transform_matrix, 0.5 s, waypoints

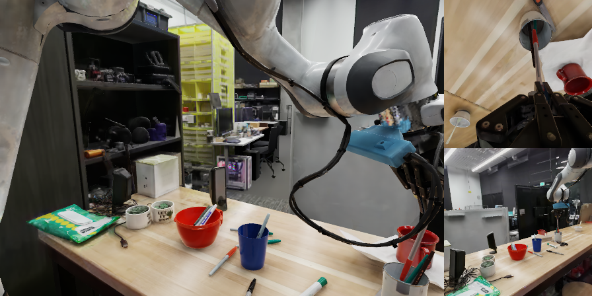R 549 -458 234, 22 -27 -94, 78 63 0, 7. Camera -50 -390 437, 83 53 -19, 54 -84 0
matrix: -0.588 0.779 0.216 0.549 0.730 0.627 -0.273 -0.458 -0.348 -0.003 -0.937 0.234; gripper: 0.007

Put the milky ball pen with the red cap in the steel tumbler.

matrix: -0.582 0.780 0.230 0.544 0.726 0.625 -0.286 -0.448 -0.367 0.001 -0.930 0.174; gripper: 0.000
